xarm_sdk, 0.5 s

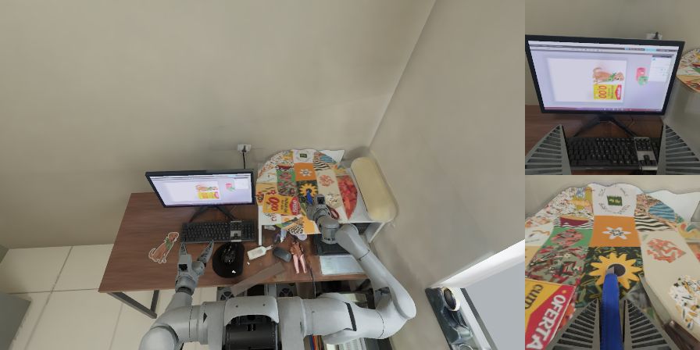R 580 -306 292, 78 0 -62, 1 -100 1, 30. L 364 247 328, 93 -3 -37, -2 -100 3, 119. Camera -126 -26 1398, 63 -3 -77, -5 -100 -1
right.set_servo_cartesian([580.0, -305.7, 292.3, 179.2, -51.7, 1.1])
right.set_gripper_position(210)
left.set_servo_cartesian([364.2, 246.6, 328.4, 175.3, -68.5, 3.3])
left.set_gripper_position(844)

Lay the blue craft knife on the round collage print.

right.set_servo_cartesian([581.5, -304.4, 290.7, 179.5, -52.0, 0.6])
right.set_gripper_position(298)
left.set_gripper_position(843)
